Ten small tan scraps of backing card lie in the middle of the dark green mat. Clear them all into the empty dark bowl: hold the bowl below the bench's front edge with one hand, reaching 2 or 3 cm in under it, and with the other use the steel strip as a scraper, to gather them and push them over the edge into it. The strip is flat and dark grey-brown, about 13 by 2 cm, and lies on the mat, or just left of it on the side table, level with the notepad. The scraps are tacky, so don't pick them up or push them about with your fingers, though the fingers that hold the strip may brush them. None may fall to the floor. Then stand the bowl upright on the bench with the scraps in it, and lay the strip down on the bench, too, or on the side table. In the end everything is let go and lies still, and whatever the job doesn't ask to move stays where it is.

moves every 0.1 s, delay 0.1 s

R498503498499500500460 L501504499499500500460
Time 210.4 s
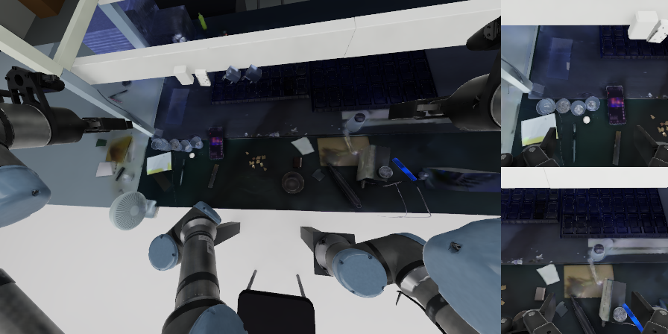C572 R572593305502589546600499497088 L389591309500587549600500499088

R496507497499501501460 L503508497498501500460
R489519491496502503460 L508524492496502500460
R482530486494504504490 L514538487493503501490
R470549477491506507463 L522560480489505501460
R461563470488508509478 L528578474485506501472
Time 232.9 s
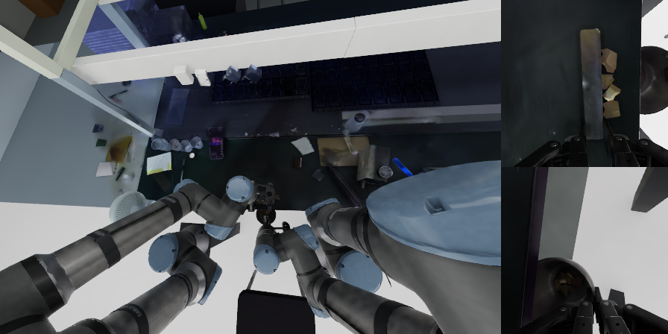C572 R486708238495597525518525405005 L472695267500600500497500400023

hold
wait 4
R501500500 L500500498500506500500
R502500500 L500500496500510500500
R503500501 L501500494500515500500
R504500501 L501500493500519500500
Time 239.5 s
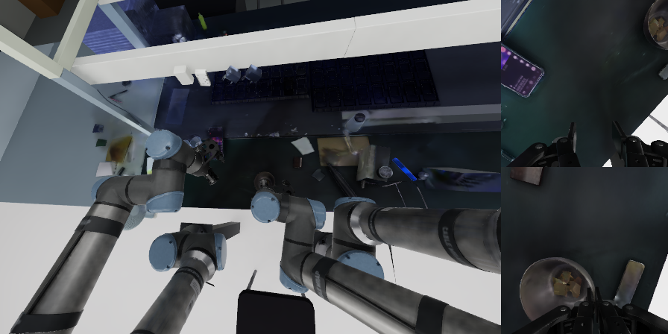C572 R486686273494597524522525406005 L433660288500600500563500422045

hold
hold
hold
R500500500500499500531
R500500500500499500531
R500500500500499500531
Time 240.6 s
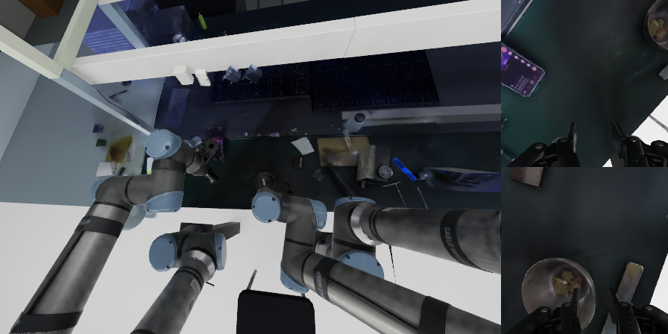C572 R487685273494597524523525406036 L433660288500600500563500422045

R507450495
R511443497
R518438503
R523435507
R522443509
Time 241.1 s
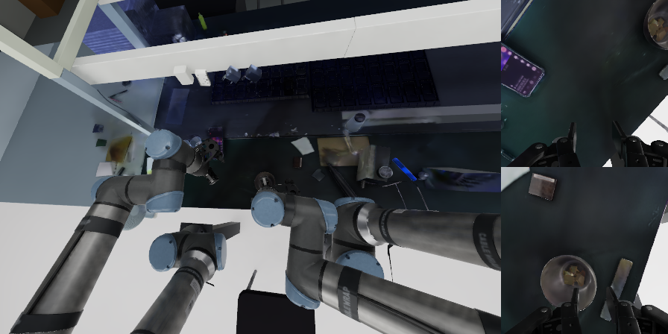C572 R490669272494597524523525406036 L433660288500600500563500422045

R520452508
R514467506
R509479504
R504488502
R502494501
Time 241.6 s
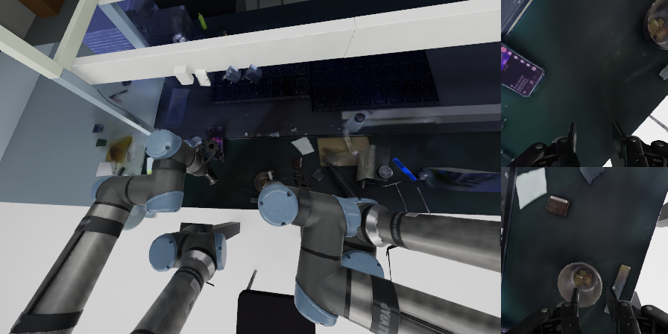C572 R495658274494597524523525406036 L433660288500600500563500422045

R500496500
R500498500
hold
hold
hold
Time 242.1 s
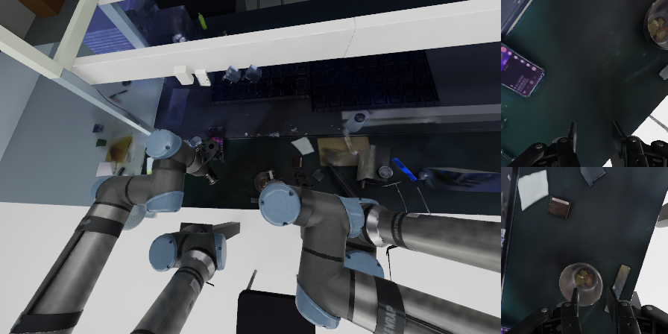C572 R495657274494597524523525406036 L433660288500600500563500422045

hold
hold
hold
hold
hold
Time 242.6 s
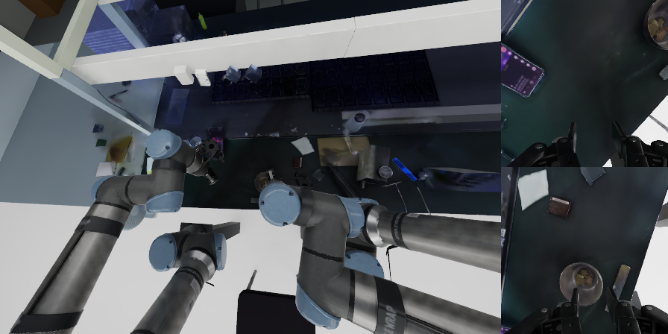C572 R495657274494597524523525406036 L433660288500600500563500422045

hold
hold
hold
hold
hold
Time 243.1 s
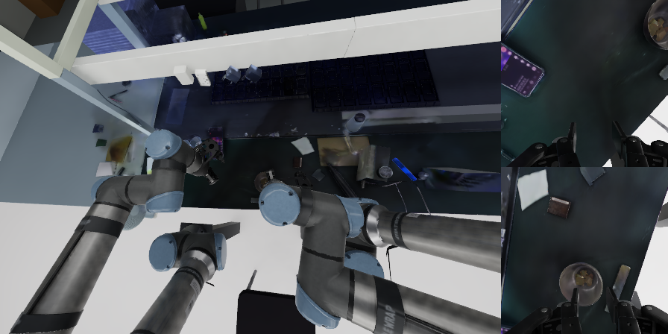C572 R495657274494597524523525406036 L433660288500600500563500422045

done
